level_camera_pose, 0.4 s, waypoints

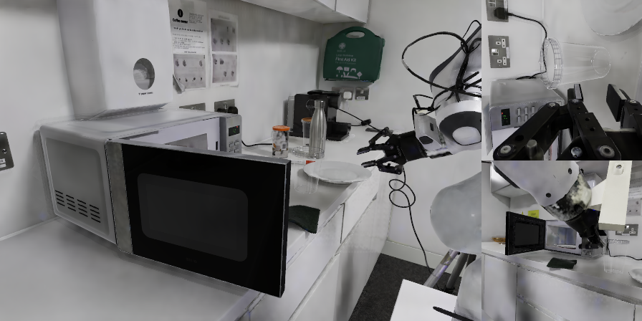R 353 256 889, -69 41 60, 36 91 -21, 32. Camera 395, 0 29 96, 100 0 0
R588564472431541560536591479032

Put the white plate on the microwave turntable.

R610578491455538581518593467048
